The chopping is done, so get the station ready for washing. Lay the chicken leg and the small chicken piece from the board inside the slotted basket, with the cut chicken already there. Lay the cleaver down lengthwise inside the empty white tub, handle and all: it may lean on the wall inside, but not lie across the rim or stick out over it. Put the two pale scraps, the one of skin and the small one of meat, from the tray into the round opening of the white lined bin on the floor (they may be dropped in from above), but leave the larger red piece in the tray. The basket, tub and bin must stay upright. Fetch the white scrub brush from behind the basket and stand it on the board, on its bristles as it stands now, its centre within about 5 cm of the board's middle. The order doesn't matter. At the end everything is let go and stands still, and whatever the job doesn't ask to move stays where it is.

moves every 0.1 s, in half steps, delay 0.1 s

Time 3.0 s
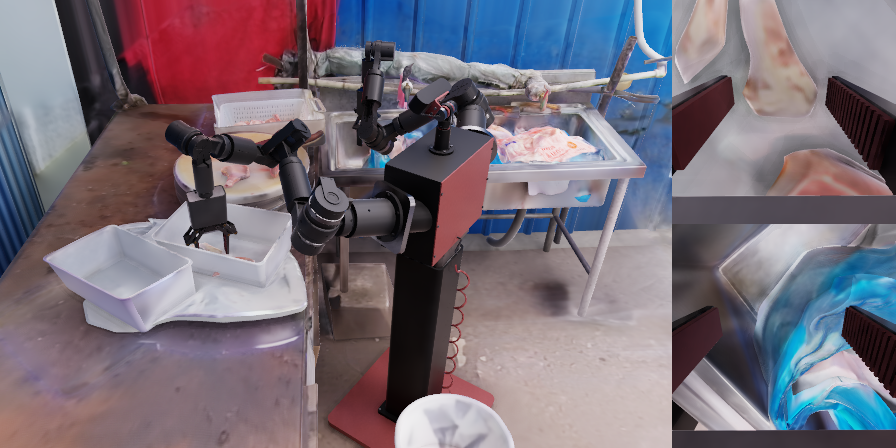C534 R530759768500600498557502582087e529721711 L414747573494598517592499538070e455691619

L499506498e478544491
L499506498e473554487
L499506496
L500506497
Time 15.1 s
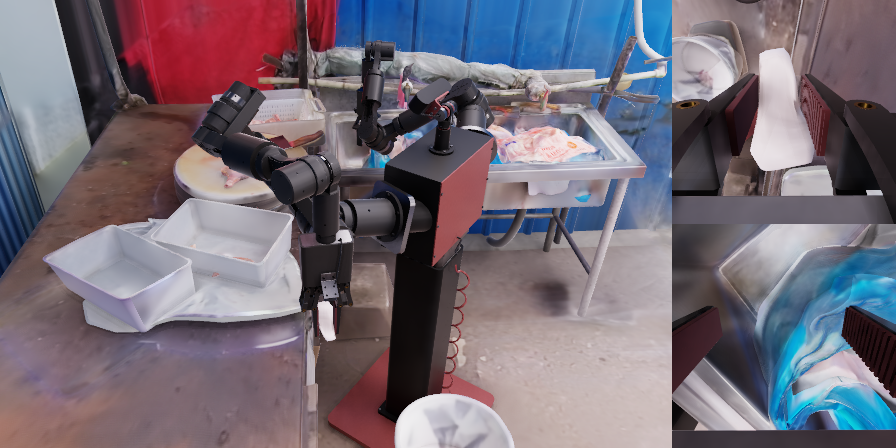C534 R530759768500600498557502582087e529721711 L492710464499600500402499481032e438628518

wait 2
L515498497496492501490e504496502
L557492490486472501490e524482502
L615488487476446501490e551466502
L669488500468424504490e581452502
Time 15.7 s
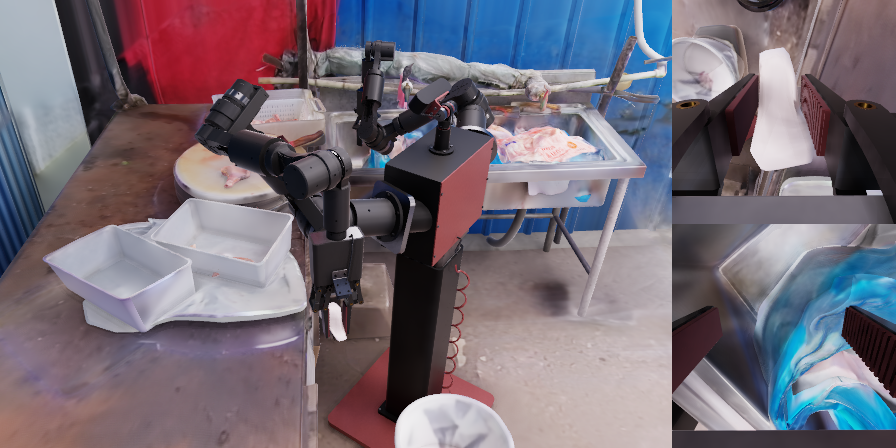C534 R530759768500600498557502582087e529721711 L501709462500600493406497467032e441625518

L711500526466406508490e607444503
L736522567468392511490e625446505
L736550611474386512490e634454506
L716578651480384513490e635466507
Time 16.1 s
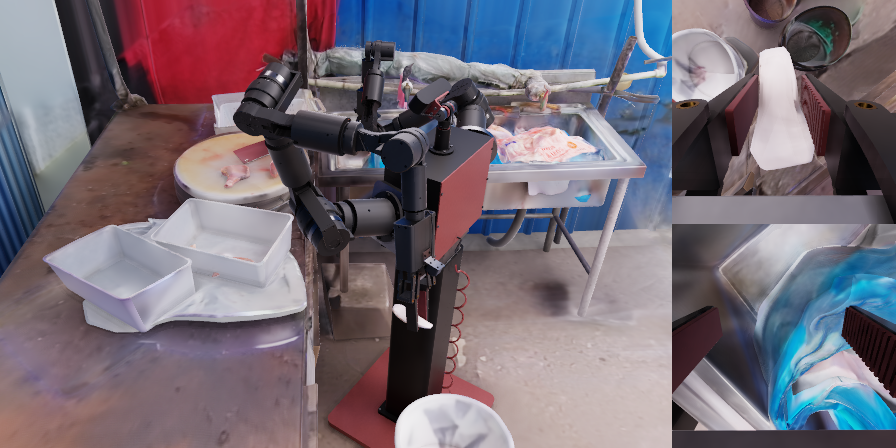C534 R530759768500600498557502582087e529721711 L545710470508596473450480416033e462616519

L679594676487392512490e629476509
L632596679494408512490e616488509
L582582651497430510490e590494508
L541554596499456506490e554498505
